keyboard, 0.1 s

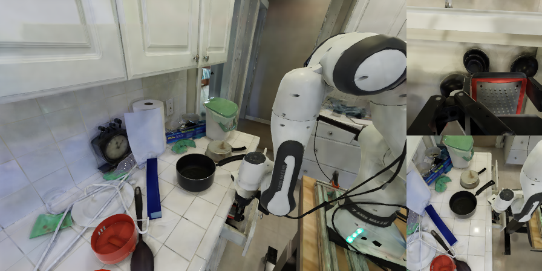R 208 677 472, 3 100 8, -42 8 -90, 65. Camera 585, 3 50 86, 100 -6 0

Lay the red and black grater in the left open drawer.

> d1 f8 s1 k1 j1 x41
